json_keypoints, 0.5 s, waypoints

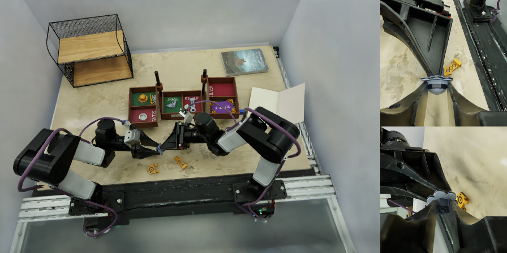R 185 42 92, 19 93 -30, 22 -34 -91, 21. L 177 72 87, -7 -99 -10, -100 7 3, 28. Camera -166 -35 902, 47 -3 -88, -8 -100 -1
{"right": {"points": [162.4, -69.9, 128.5, 180.9, 49.1, 110.7, 190.0, 35.0, 73.4]}, "left": {"points": [185.7, 191.4, 99.5, 153.3, 74.0, 87.8, 200.7, 70.7, 86.4]}}

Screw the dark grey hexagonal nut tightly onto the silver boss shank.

{"right": {"points": [162.4, -68.9, 133.1, 184.9, 44.5, 99.5, 181.8, 37.9, 80.9]}, "left": {"points": [185.7, 191.6, 99.9, 167.4, 73.2, 87.6, 187.7, 71.9, 87.2]}}
